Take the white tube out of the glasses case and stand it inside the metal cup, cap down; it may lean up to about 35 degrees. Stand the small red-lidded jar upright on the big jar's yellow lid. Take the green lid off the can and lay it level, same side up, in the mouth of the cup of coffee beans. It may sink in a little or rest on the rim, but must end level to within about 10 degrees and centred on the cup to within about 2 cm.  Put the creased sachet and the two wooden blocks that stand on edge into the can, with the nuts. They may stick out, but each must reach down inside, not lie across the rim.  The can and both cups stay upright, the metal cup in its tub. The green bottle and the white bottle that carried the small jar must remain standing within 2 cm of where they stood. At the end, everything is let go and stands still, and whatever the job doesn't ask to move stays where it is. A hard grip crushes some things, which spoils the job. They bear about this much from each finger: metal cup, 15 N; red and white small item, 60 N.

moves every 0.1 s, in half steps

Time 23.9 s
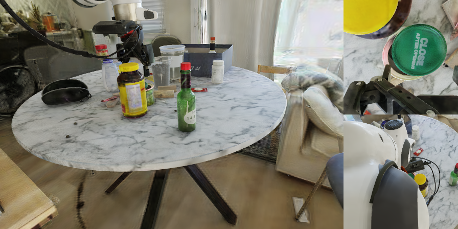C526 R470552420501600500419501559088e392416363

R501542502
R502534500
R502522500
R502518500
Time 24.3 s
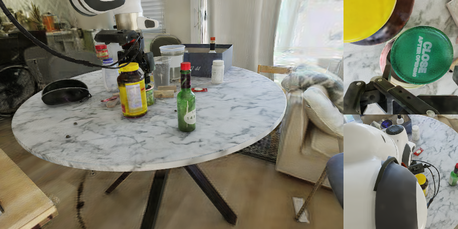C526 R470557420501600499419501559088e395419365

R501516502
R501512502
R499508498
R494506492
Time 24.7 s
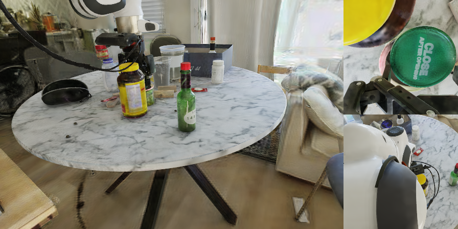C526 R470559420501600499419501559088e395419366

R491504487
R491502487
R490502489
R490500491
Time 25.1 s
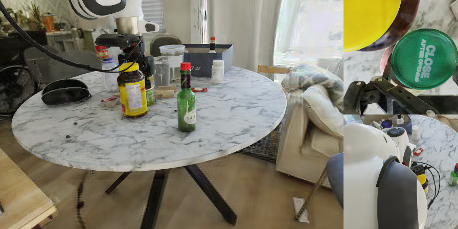C526 R470559419501600499419501559088e396420366

R489500493
R489500493
R489498493
R491498494
R493496496
R495494497
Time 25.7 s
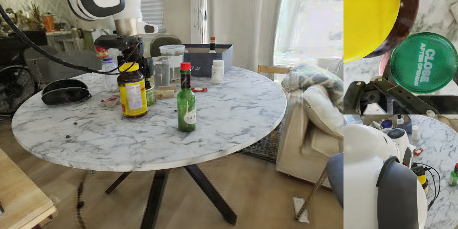C526 R469560418501600499419501559088e396419366

R497492497
R497492497
R498492500
R498496500
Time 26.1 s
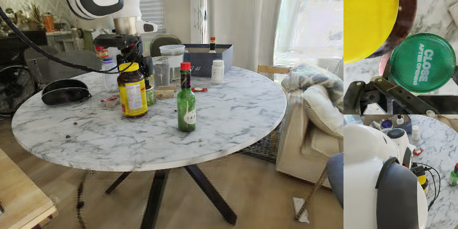C526 R469559418501600500419501559088e395419365

hold
hold
hold
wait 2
R500502500500500502460
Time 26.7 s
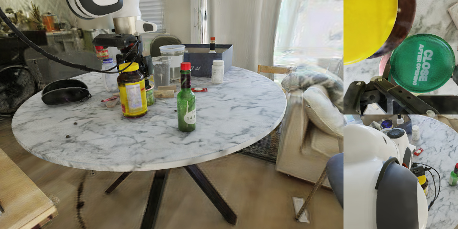C526 R469559418501600500419501559087e395419365

R500502500500500502460
R502502500500500502460
R500504500500500502460
R500504498500500502460
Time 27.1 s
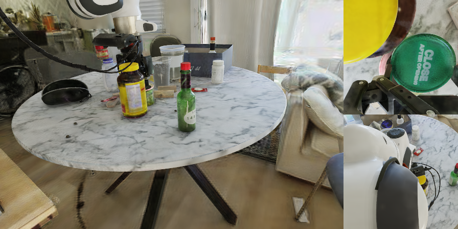C526 R469559418501600500419501559085e395419365

R500504498500500502460
hold
hold
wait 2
R502492500
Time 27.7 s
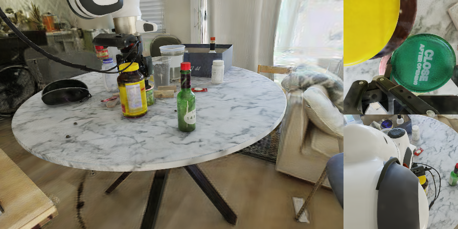C526 R469559418501600500419500559085e395419365

R501482502
R503462505
R506442510
R512414526
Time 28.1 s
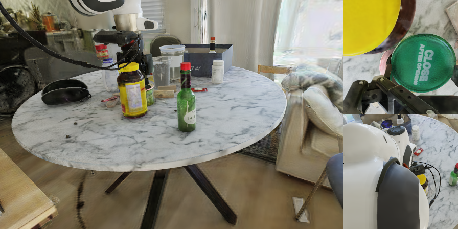C526 R469556419499600499419500559085e394418364

R519392540
R529388565
R538394586
R540420595
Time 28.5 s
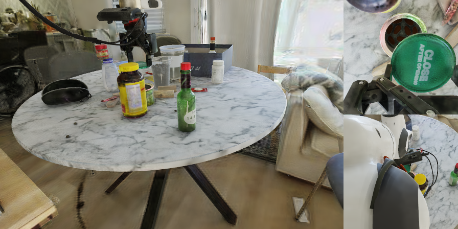C526 R473541427499600501418498558085e392416363

R543444598497504495490
R545468592495504497490
R551488592495504497490
R555496592495506497490
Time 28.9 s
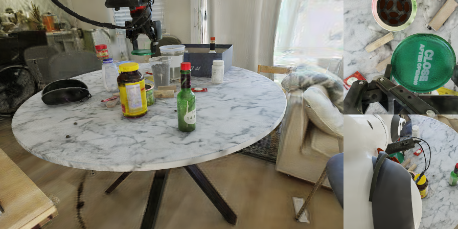C526 R476534439498600502418497557085e394419367

R556498589495506495490
R546500570495506495490
R540500562495506495490
R536500553495506495490
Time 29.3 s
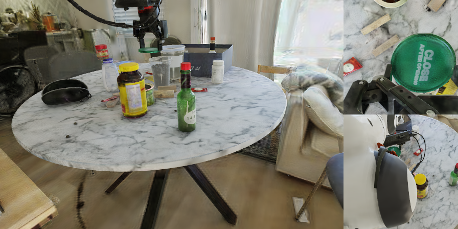C526 R481534450498600501418497557085e399426373

R533498550495504495490
R530498545496504493490
R527498540496506493490
R524498535496506493490
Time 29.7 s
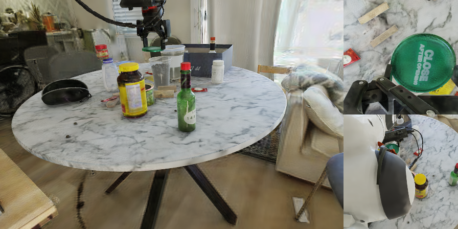C526 R484534455498600502418497557085e402430376

R523498531495506495490
R522498528495506495490
R522498528496506493490
R520498528496504493490
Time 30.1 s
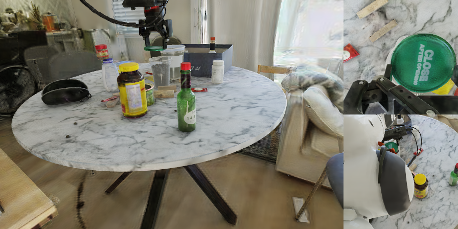C526 R486534458498600501418497557085e403433378

R517498521496504493490
R514498516496504493490
R512498511496506493490
R510498509495506495490
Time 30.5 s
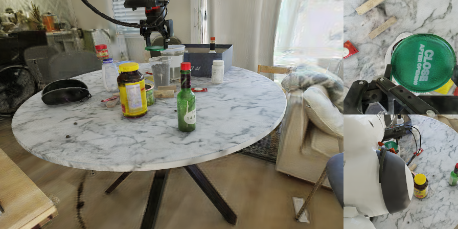C526 R486534459498600502418497557085e404434379

R510498509495506495490
R510498509496506493490
R509498506496504493490
R508500502495502495490
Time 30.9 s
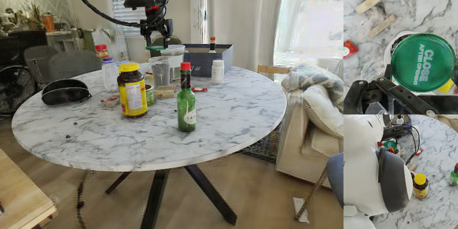C526 R486534460499600501419499559085e404435380

R509500498
R507500496
R505500495
R501500496
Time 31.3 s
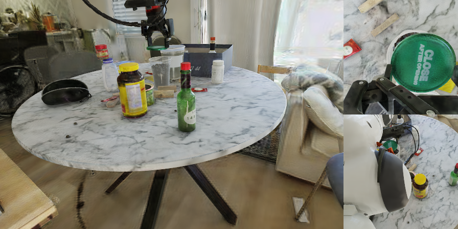C526 R488534460500600499420501559085e404436380

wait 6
R502514499
R506524500
R508532500
R510534501
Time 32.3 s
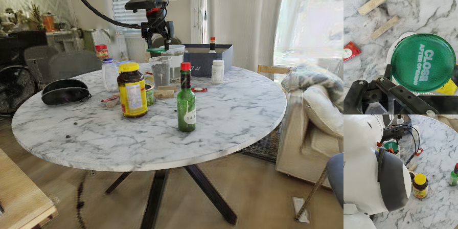C526 R487536459499600498420501559085e404437381

R513532505
R515522508
R515520512505498497490
R515518512505498497490
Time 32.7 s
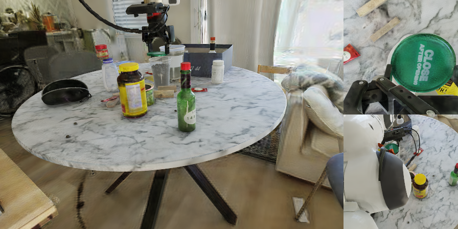C526 R488540459499600497420501559085e405438382

R517520515505498497490
R517520515505498497490
R515514514505498497490
R514510512505498497490
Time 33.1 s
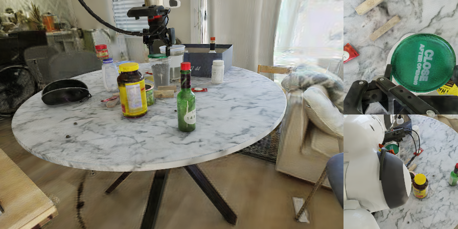C526 R488542460499600497420501559085e406440382

R512506511505498497490
R512504511505498497490
R512504509505498497490
R509504506
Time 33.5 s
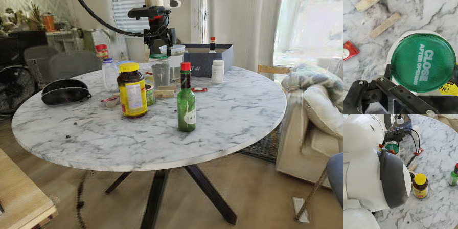C526 R489542461500600498420501559085e406440383

R505504503
hold
hold
hold
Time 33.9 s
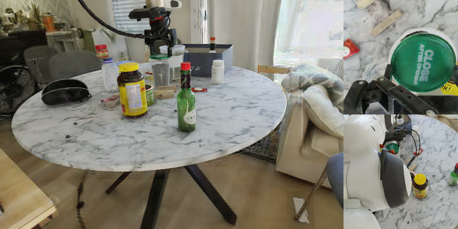C526 R490543461501600499419501559085e406441383

hold
R498498501
hold
hold
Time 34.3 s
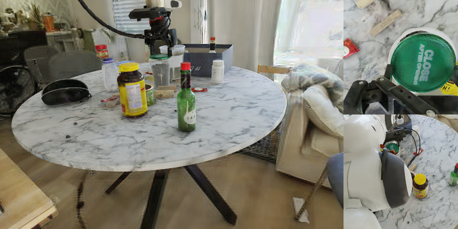C526 R490543461500600499419501559085e406441382

hold
R498500500
R498504500
R498506500
R498508500
R498512500
R498514500
R498514500
R500514500
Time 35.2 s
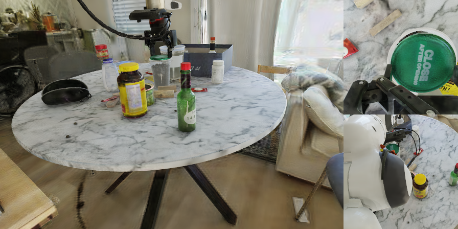C526 R490544461500600499419501559085e407441383

R498510500
R498510500
R498510500
R498510500
R498510500
R498510500
R499510498
R499510498
R497510497
R497510497
R497510497
R497510497
R497510497
R495500497
R495492495
R495492495
R495492495
R495494495
R495496495
R495498495
R495500495
R495502495
R495504495
R495506497
R495508497
R495508497
R495508497
R495508495
R495508495
R495508497
R495506497
R495506497
R497506497
R497506497
R497506497
R497506497
R497506497
R497506497
R497500497
R497492497
R495490495
R495488495
R495488495
R495488495
R495488495
R495488495
R495488495
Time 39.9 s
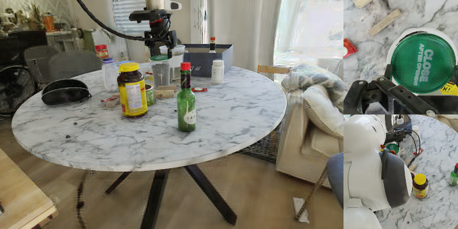C526 R490544461501600499419501559085e407441383

R495488495
R497486497
R498486500
R500486500
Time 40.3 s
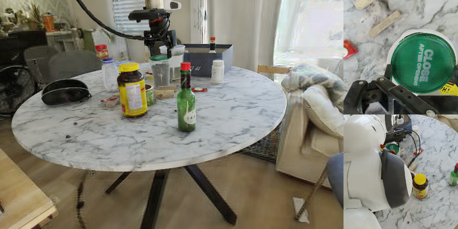C526 R489543461500600499419501559085e406440382

R500492500
hold
hold
hold
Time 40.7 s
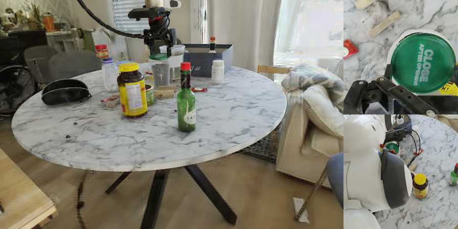C526 R489543461500600499419501559085e406440382

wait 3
R502504500
R502506500
R502508500
R502510500
R501510502
R503512503
R503512503
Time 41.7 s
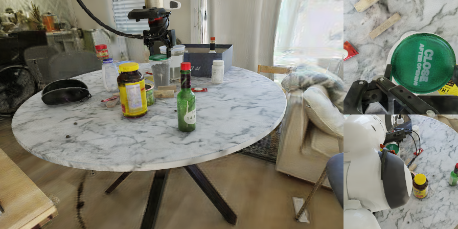C526 R489543460500600499419501559085e406440382

R505512505
R505512505
R505512505
R507512506
R507512506
R507512506
R507512506
R507512506
R507512506
R507512506
R505510505
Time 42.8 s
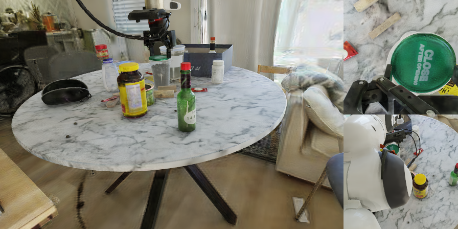C526 R489544460500600499419501559085e406440382

R503510505
R501508502
R502508500
R500504500
